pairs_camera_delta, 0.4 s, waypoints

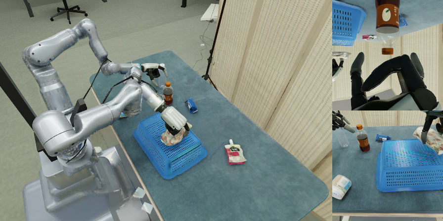R 44 98 978, 19 39 90, 86 37 -34, 66, tips -37 88 126, -50 144 140, -44 86 82, -52 85 64, -65 83 51. L -28 -176 1239, 79 61 -3, 51 -63 59, 95, tips 33 68 135, 49 153 142, 48 82 96, 54 78 73, 64 80 57. Camera 946, 0 -68 -73

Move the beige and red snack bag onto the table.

R: position x=+48 y=+64 z=-65 rotation rx=+0.8 ry=+0.1 rz=+1.1 grip=-11 thumb thumb_x=+0 thumb_y=-1 thumb_z=+1 | L: position x=+0 y=+0 z=+0 rotation rx=+0.0 ry=+0.0 rz=+0.1 grip=+7 thumb thumb_x=+0 thumb_y=+1 thumb_z=+0 index index_x=+0 index_y=-1 index_z=+0
